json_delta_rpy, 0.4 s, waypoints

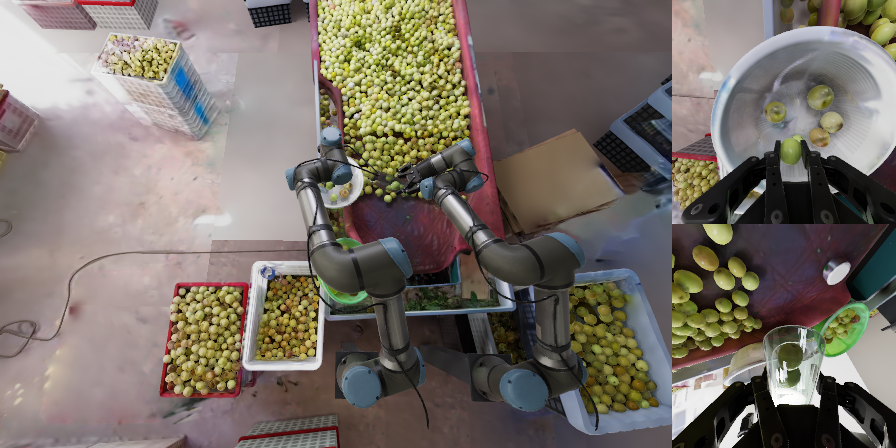R 724 95 234, -31 78 -54, -94 -17 29, 62. L 752 368 189, -12 3 -99, 9 -99 -4, 33. Camera 205 330 1432, 28 1 -96, 2 -100 0

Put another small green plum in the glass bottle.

{"right": {"position": {"x": 0.0, "y": 0.0, "z": -0.2}, "grip": 0.24}, "left": {"position": {"x": -6.1, "y": -69.3, "z": 67.9}, "rotation": {"roll": -28.4, "pitch": -3.6, "yaw": -0.4}, "grip": 0.37}}
